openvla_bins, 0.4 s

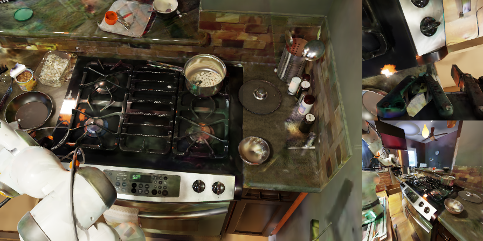R -537 160 1364, 3 40 91, -41 84 -36, 40. Camera 1551, -1 -53 -85

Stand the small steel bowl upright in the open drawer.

159 95 139 120 131 138 114
